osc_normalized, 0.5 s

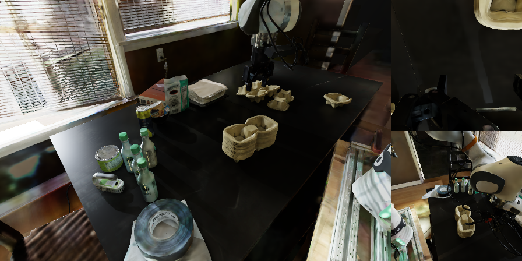R 457 -251 199, -2 5 -100, 38 93 4, 83. Camera 199 506 540, 50 -64 -58, -80 -59 -4

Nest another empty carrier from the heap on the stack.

[0.130, -0.330, 0.003, -0.052, -0.139, 0.018, -0.90]
